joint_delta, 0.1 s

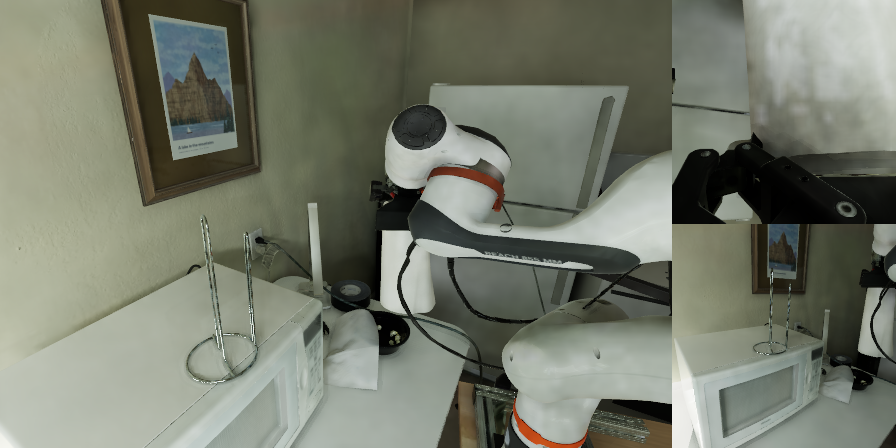R joints -42 -63 24 -152 -28 123 65, 304 -213 540, 12 -81 -57, 99 16 -3, 86. Camera 227 556 790, 27 -89 -37, -96 -29 0

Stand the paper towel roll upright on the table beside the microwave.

R461507537474493515564459
